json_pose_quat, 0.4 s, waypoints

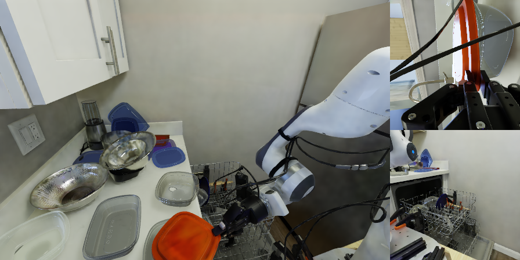R 184 381 82, -19 97 -18, 1 -18 -98, 13. Camera -89 531 551, 87 -25 -42, -27 -96 1
{"arm": {"position": [0.184, 0.381, 0.082], "rotation": [0.638, -0.764, -0.065, 0.069], "gripper": 0.013}}

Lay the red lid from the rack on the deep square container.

{"arm": {"position": [0.189, 0.407, 0.106], "rotation": [0.677, -0.729, -0.070, 0.081], "gripper": 0.000}}
